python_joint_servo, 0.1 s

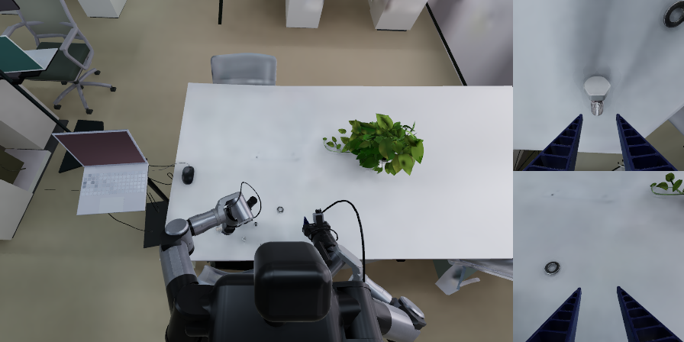R joints 7 -51 29 -133 9 48 -37, 365 -225 121, 81 13 -57, 16 -99 0, 46. L joints -61 37 -68 -85 55 97 107, 342 202 47, -6 32 -95, -99 -17 1, 44. Camera 48 51 1256, 45 -2 -89, -2 -100 1
right.servo_j([0.121, -0.894, 0.514, -2.317, 0.152, 0.841, -0.637])
right.gripper.move(0.046)
left.servo_j([-1.059, 0.638, -1.182, -1.487, 0.960, 1.693, 1.873])
left.gripper.move(0.044)

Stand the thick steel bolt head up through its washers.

right.gripper.move(0.047)
left.servo_j([-1.063, 0.638, -1.182, -1.481, 0.960, 1.695, 1.874])
left.gripper.move(0.045)
